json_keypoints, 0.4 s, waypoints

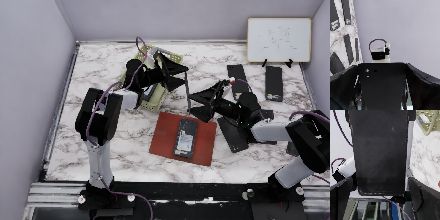R 283 -17 198, 50 86 0, 0 0 -100, 92. L 408 9 199, 35 -94 0, -1 0 100, 75. Camera -155 76 940, 49 0 -87, -3 -100 -2
{"right": {"points": [223.2, -120.4, 197.5, 283.2, -16.6, 253.9, 283.7, -16.5, 141.7]}, "left": {"points": [365.9, 121.7, 198.2, 407.0, 9.1, 246.4, 408.3, 9.2, 151.0]}}

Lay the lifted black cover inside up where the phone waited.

{"right": {"points": [221.2, -119.1, 197.4, 282.0, -16.3, 253.3, 283.0, -15.6, 144.0]}, "left": {"points": [365.9, 121.7, 198.2, 407.1, 9.2, 239.3, 408.2, 9.2, 158.1]}}
